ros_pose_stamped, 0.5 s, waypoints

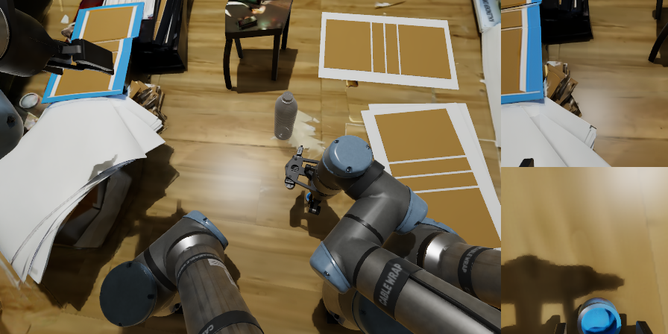R 258 -154 38, 0 0 -100, 96 -29 1, 50. L 368 304 419, 47 1 -88, 1 -100 0, 88. Camera 80 -5 757, 34 5 -94, 5 -100 -3
right_pose: {position: {x: 0.2575, y: -0.1537, z: 0.0376}, orientation: {x: 0.802, y: 0.597, z: 0.000, w: 0.003}}
right_gripper: {position: 0.0496}
left_pose: {position: {x: 0.3683, y: 0.3035, z: 0.4194}, orientation: {x: -0.971, y: -0.007, z: -0.241, w: 0.002}}
left_gripper: {position: 0.0876}

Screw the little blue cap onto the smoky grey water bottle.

right_pose: {position: {x: 0.2578, y: -0.1511, z: 0.0080}, orientation: {x: 0.803, y: 0.596, z: 0.000, w: 0.003}}
